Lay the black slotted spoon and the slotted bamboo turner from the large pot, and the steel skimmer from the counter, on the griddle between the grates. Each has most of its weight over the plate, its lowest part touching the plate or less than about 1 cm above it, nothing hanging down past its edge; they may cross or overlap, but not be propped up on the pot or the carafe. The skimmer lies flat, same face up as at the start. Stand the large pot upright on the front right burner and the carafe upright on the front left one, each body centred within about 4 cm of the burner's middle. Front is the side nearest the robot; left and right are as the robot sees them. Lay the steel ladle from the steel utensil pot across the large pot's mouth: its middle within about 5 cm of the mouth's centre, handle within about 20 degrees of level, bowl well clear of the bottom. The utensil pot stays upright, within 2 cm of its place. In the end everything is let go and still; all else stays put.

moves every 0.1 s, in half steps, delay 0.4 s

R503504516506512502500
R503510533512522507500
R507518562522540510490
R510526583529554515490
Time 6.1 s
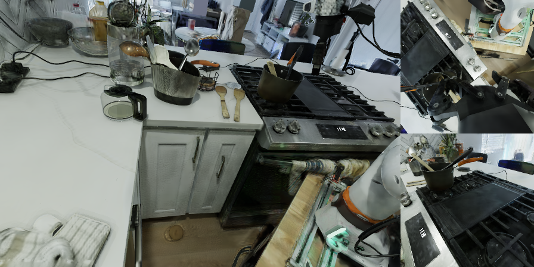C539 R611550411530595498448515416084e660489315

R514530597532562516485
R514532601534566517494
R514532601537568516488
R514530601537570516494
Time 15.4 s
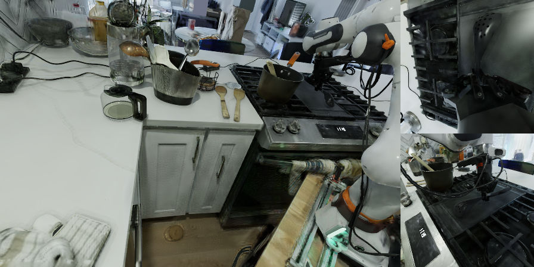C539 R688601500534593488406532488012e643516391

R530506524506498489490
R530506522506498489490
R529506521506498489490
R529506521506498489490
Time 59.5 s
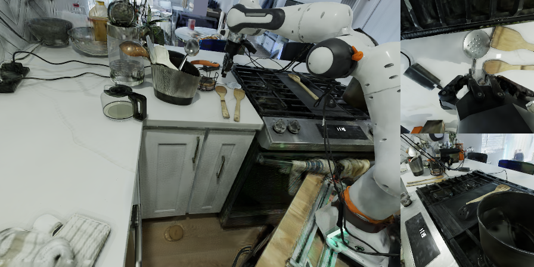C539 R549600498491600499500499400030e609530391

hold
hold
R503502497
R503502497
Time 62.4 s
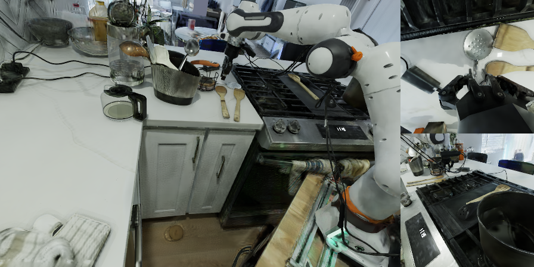C539 R549607498489599500497499400030e609530391

R494512504
R494512506
R494510506
R494510504
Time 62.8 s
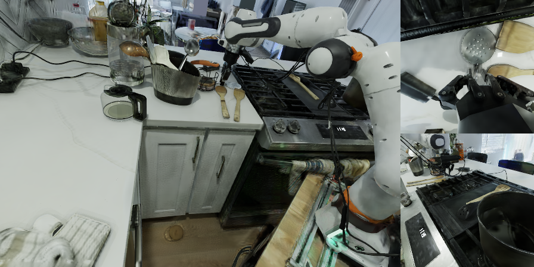C539 R549611497490599499497499400030e609530390

R494510504
R494510504
R494510504502504501470
R494510504502504501470
R495510502500504500472
R497512497498502499481
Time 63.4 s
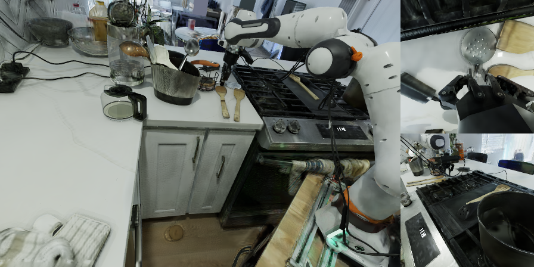C539 R549611497490599499496499400030e609530390

R498512495498502499490
R498512495498500499490
R498512495498500499490
R498512495
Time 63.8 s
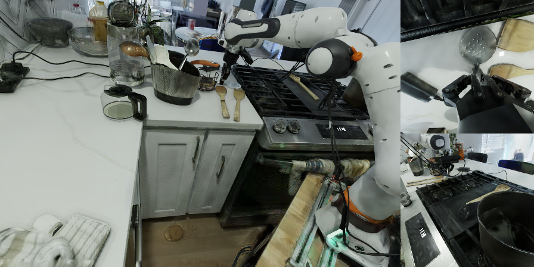C539 R549611498489599501495500400010e609530390

R498512495
R498512495
R498512495
R498512495
R498512495
R498512495
R498512495
R498512495
R498512495
R498512495
R498512495
R501490503
R505468510
R529424515498502499490
R551380517498506499490
R591378512498522499490
R623390500498536499490
R654426481498550499490
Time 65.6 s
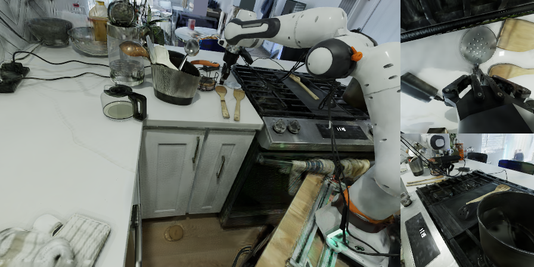C539 R550609499489599501494500400010e610528390

R671456462496560501490
R677472454497566501490
R679478448499570504490
R675476447499572504490
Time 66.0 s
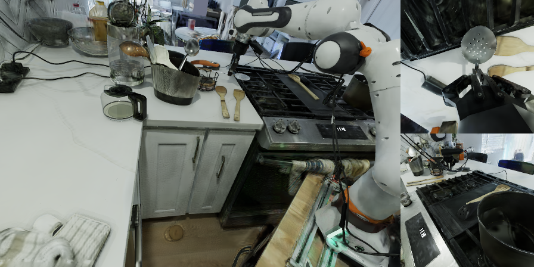C539 R564596502490599503479501402010e615522388

R671474445501572504490
R668472448501572504490
R666472452503570503490
R664472458503570503490
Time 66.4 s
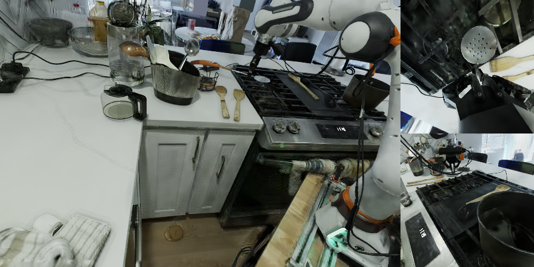C539 R591595499493600505447500415010e623509380

R665472462504570501490
R666472465504570501490
R667472469504568499490
R658484477503558497490
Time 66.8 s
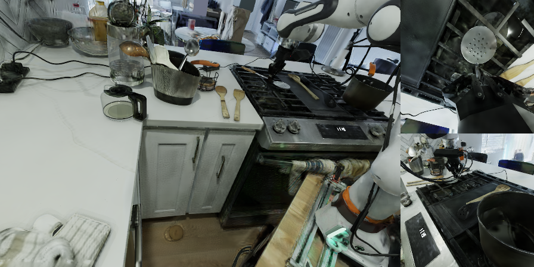C539 R618594493494600507419499441010e631501372

R648496484503550497490
R618516496504530495490
R593532508504516495490
R552534515503506497490
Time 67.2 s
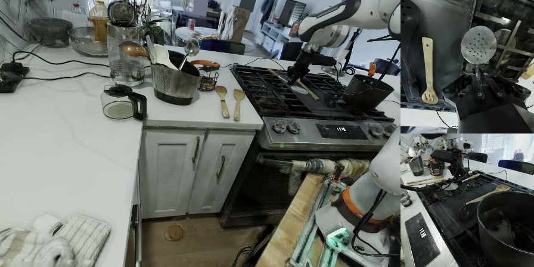C539 R644594487495600508404498474010e637497367

R524534522
R508526526
R503518527503494497490
R501510526505494498490
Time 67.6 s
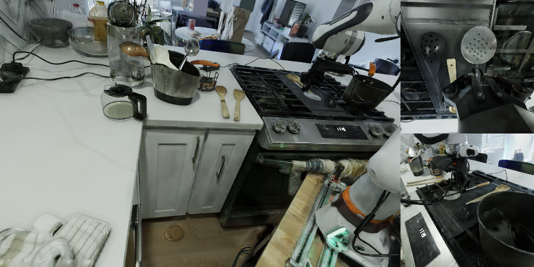C539 R661600484497600508401498489010e640496367

R501506526505494498490
R500502523503494499490
R501498522503492499490
R501498522503492499490
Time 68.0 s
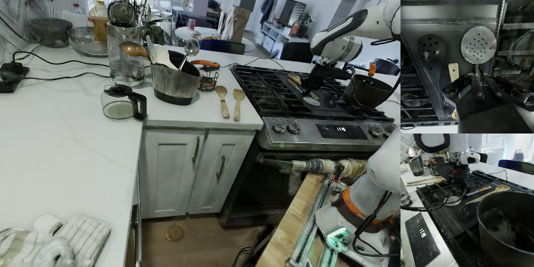C539 R662604484498600509401499490010e640497368

R501498522503492499490
R501498522503494499490
R501498522503494499490
R501498522
R501498520
R502498518
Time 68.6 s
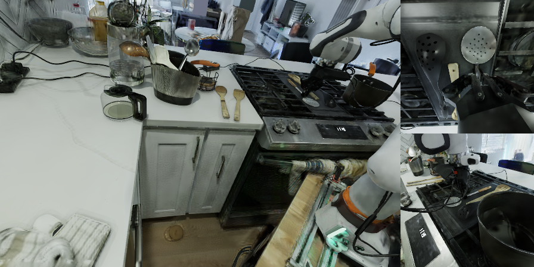C539 R662605485498600509401499489010e640497369

R502498511
R501498509
R502498505
hold
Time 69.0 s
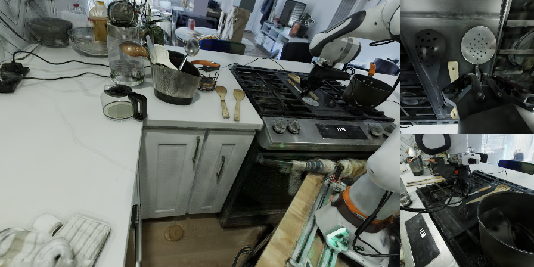C539 R661605486498599510401499487010e640498369

hold
hold
R499498496
R499498496
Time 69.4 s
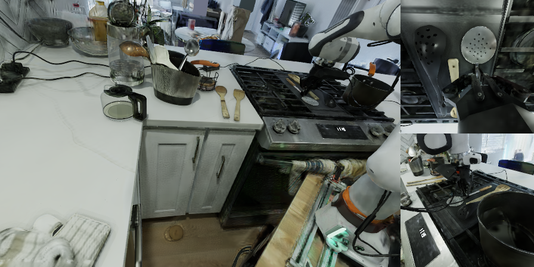C539 R662605488499599511401500487010e640498370

R499498496498500499520
R499498496498500499520
R499498496498500499520
R499498496497500501513
R499498496
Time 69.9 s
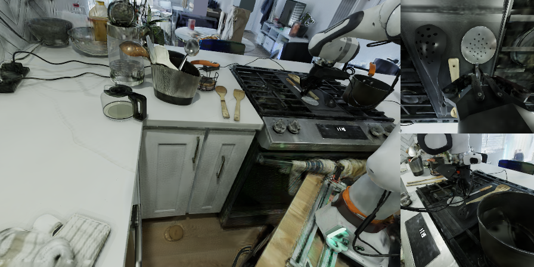C539 R662605488499599511401500487013e640498371

R499496497
R498496499
hold
hold
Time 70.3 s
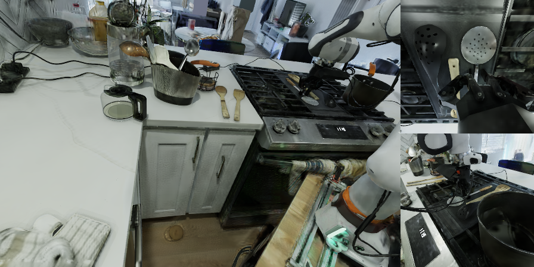C539 R662605487498599510401500487030e640499371

hold
hold
hold
R501468496
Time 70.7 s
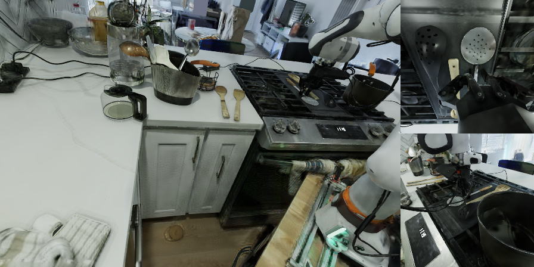C539 R662605487498600510401499487030e640499371

R501436492
R467406475502494501500
R434386455503490499500
R390396434503484499509
R357416418503480499509
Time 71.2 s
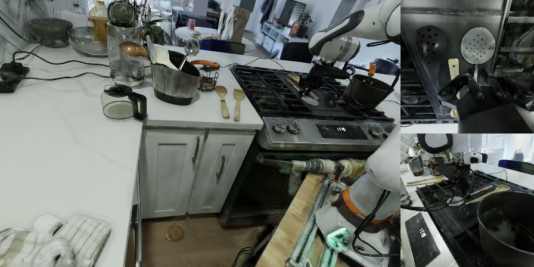C539 R661601488498600509401499487030e640497368

R340442408502478501512
R338458401502478501505
R341468398502478501508
R346470397503478499500
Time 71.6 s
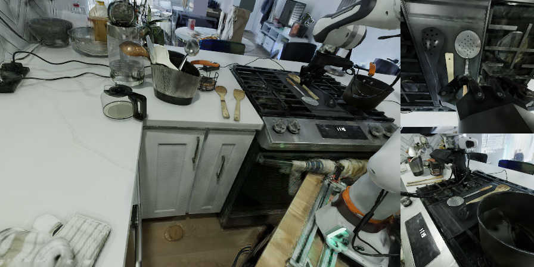C539 R649587484497599510402499479039e640494361

R348474398503476499505
R349478400503476499500
R351482401503474499500
R352486404504474499500
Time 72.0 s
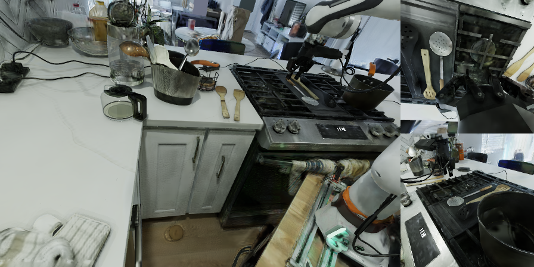C539 R623581474494599510406498467048e641490351

R354492404504474499500
R355494407504474499500
R356498409505474498500
R356500411505474498500
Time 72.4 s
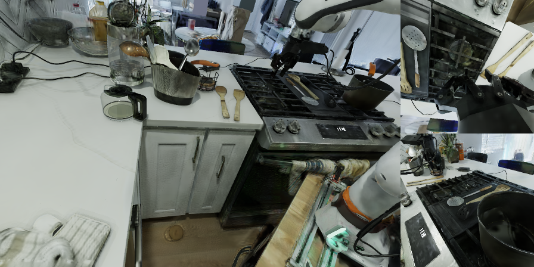C539 R595577460492599509412497452050e640488343

R354500415505474498500
R353500419506476500500
R350498426506476500500
R346498433506476500500
